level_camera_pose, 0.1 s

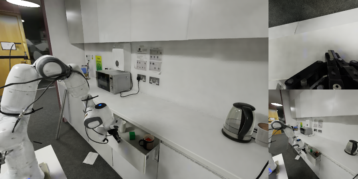R -107 662 811, 29 94 19, -55 0 84, 0. Camera 578, 0 30 95, 100 -1 0
R473665453529594519445500584000

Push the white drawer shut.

R485666463538589526444500583000
